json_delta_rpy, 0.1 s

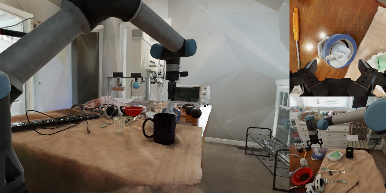R 776 43 116, -1 0 -100, -77 -64 1, 85. Camera -11 -417 205, 76 64 -9, 64 -77 3

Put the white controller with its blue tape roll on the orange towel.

{"arm": {"position": {"x": -0.3, "y": -0.3, "z": -6.2}}}
